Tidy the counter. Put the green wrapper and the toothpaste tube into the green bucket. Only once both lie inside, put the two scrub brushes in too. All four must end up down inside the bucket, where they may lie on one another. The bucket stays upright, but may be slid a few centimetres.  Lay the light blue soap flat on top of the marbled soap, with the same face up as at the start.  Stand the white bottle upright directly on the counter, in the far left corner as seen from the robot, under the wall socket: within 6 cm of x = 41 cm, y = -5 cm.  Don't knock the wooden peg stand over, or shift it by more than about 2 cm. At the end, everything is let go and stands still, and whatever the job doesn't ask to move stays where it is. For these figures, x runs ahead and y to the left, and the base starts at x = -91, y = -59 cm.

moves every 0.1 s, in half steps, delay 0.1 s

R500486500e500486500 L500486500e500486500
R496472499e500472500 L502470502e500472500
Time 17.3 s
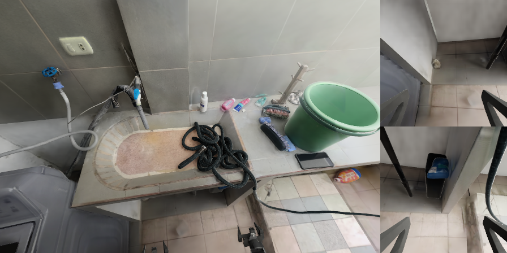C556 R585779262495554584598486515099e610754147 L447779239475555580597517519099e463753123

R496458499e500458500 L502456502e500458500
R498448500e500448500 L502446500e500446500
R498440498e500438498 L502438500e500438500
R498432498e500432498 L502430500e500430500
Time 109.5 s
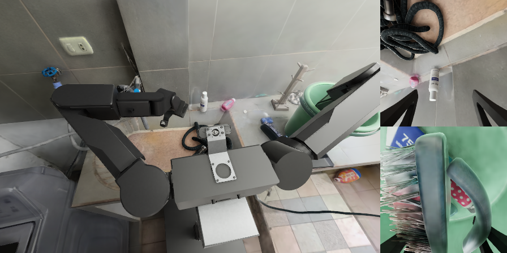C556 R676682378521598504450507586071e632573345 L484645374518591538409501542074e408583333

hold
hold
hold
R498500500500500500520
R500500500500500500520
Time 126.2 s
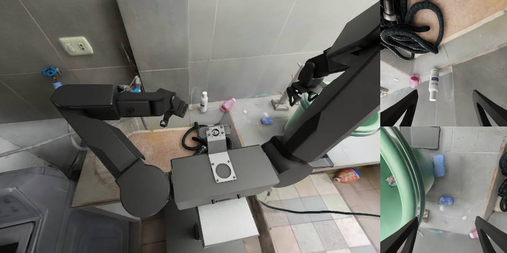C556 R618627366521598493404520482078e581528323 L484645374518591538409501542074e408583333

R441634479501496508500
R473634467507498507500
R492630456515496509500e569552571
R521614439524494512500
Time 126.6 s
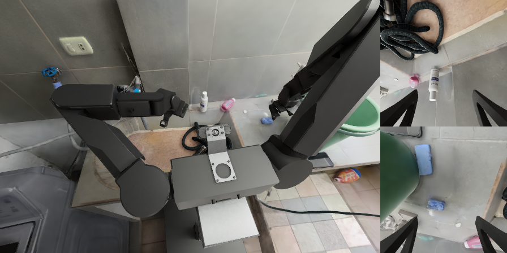C556 R613653366518598507404519480078e589535334 L484645374518591538409501542074e408583333

R538602426530494516500
R555588421530500514500
R556584425530500516500
R551582440524500512500
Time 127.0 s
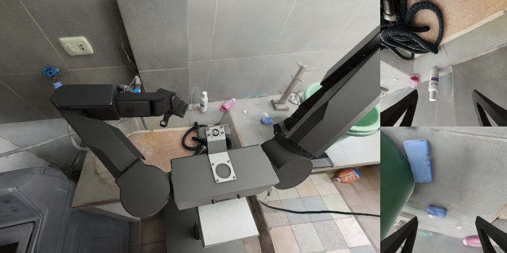C556 R622671356508593535404517476078e613549339 L484645374518591538409501542074e408583333

R547584452517504509500
R537576476511502506500
R541570489508502501500
R534552504506500499500
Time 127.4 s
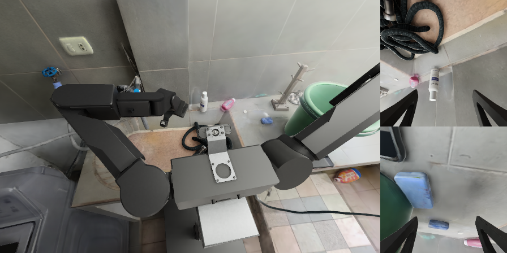C556 R628686349503590543403514478078e631565338 L484645374518591538409501542074e408583333

R527544507
R518522513
R512508510
R509500506
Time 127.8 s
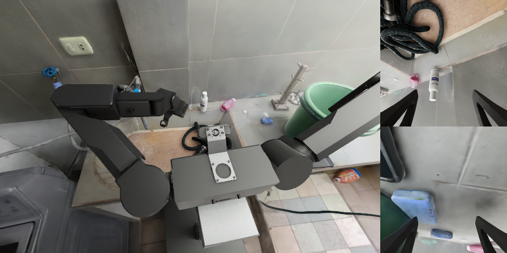C556 R630691350503590544403513479078e636572338 L484645374518591538409501542074e408583333

R509500506
R509500506
R509500506
R508500503
R504500503
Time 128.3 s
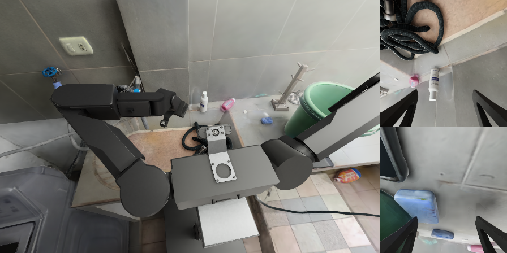C556 R631691350503589545403514479078e636572338 L484645374518591538409501542074e408583333

hold
hold
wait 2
R506498503
R513498506
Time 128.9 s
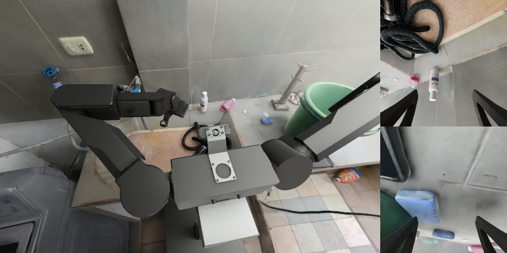C556 R632691350503589545403514479078e637572338 L484645374518591538409501542074e408583333

R521498510
R524496512
R526494513
R527494511
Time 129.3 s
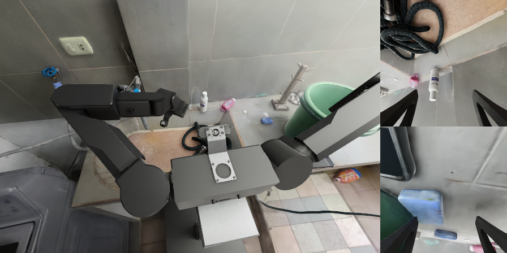C556 R634692352502590545403513479078e637572338 L484645374518591538409501542074e408583333

R527494511
R525494510
R530492513
R534492516501502494500
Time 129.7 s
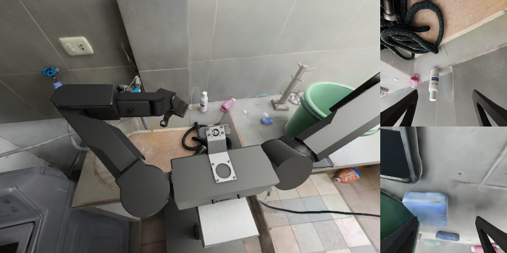C556 R636692353500590544403511478078e637572338 L484645374518591538409501542074e408583333

R532490516503502492500
R531490518503500494500
R530490515
R531488518503500492500
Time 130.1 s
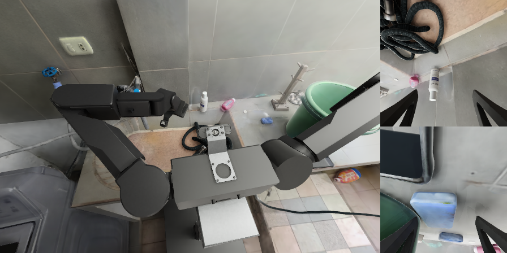C556 R638693354500590543403510478078e637572338 L484645374518591538409501542074e408583333

R526488515503502492500
R516488511503500494500
R514488511
R514488511
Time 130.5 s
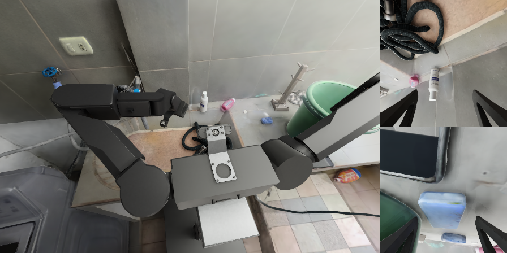C556 R640693354502590543403512479078e637572338 L484645374518591538409501542074e408583333

R514488511
R512488510
R508490510
R503494505
R502496502
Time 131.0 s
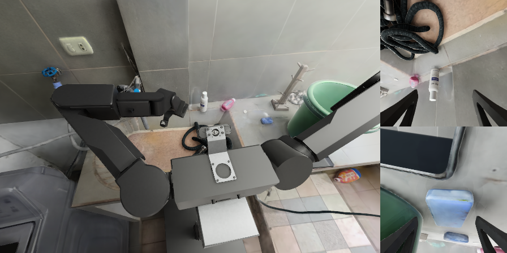C556 R642692355503590544403514479078e636571338 L484645374518591538409501542074e408583333

hold
hold
hold
hold
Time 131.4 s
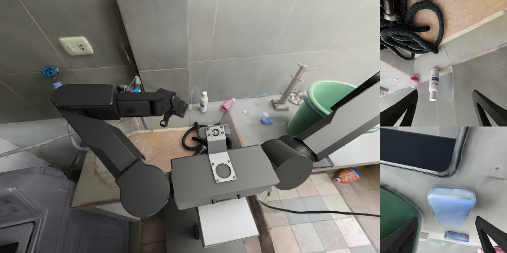C556 R642691355504590544403514479078e636571338 L484645374518591538409501542074e408583333

hold
hold
hold
hold
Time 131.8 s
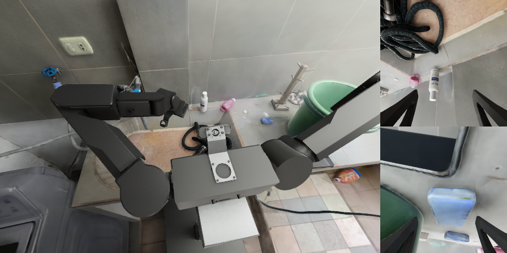C556 R642691355504590544403514479078e636571338 L484645374518591538409501542074e408583333

hold
hold
R497504495499500504489
R495508493499498506489
R498516489497498508493
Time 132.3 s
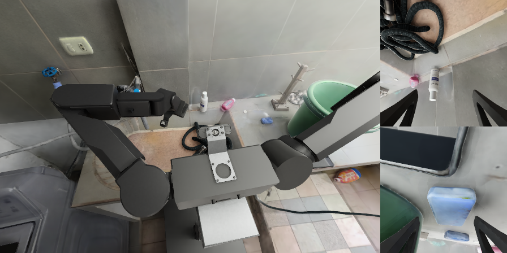C556 R642691356502590544403513478067e636571338 L484645374518591538409501542074e408583333

R496524487496498509500
R499526486497500508500
R497528483495500507500
R495520485495500505500
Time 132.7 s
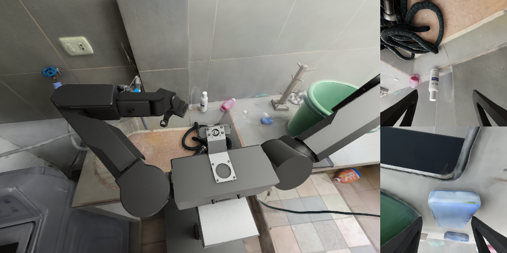C556 R642693356498589545403509476067e638573337 L484645374518591538409501542074e408583333

R497514485
R495512485495500503460
R495512485495500503460
R494512487496500501460
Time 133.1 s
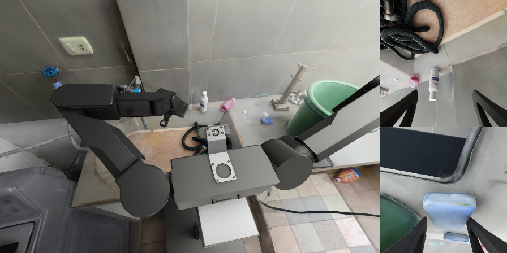C556 R642693356498589545403509476049e638573337 L484645374518591538409501542074e408583333

R495512485496500501460
R493512484495500503460
R493512484495500503460
R495512485
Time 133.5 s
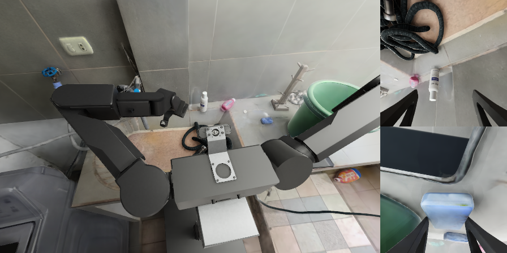C556 R642694356497589545403509476049e638573337 L484645374518591538409501542074e408583333

R495512485
R495512485
R495512485
R495512485
R495512485
R495512485
R495512485
R494506487
R494502489
R494502489496502501514
R494502489496502501513
R494502489498500502512
R492502490
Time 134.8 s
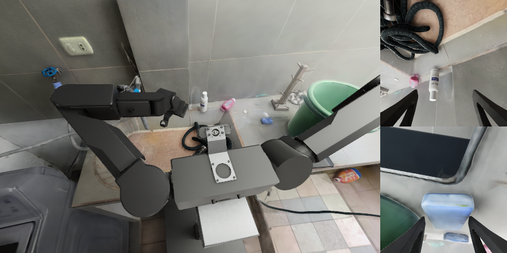C556 R642694356497590545403509476060e638573337 L484645374518591538409501542074e408583333

R494502489
R492502490
R492502490
R491502492
R495504495
